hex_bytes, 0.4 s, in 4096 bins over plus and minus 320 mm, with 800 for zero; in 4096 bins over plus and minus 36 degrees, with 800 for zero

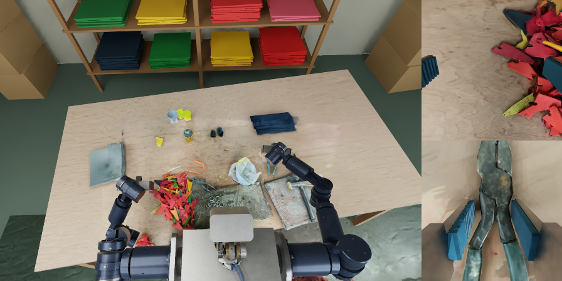R 357 1343 757, 6 91 40, 99 0 -16, 32. L -398 1238 490, -1 96 29, 100 1 2, 92. Camera 1363, -2 84 54, 100 2 0

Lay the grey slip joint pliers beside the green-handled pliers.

8027FF7FF8008008007A680080080080080080000E
